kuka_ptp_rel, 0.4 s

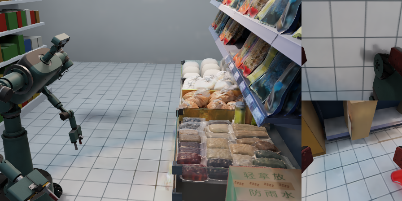R joints 116 -23 79 85 -12 -12 -92, 667 -772 6, 81 -20 -55, -24 -97 0, 86. L joints -83 -90 106 -104 19 45 -22, 319 398 -379, 15 -1 -99, 2 -100 2, 86. Base. Camera 1218 -1715 812, -14 93 -34, 99 15 0

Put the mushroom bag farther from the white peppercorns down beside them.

R: PTP_REL {A1 -1.25, A2 22.24, A3 2.87, A4 3.65, A5 -2.51, A6 13.86, A7 22.88}
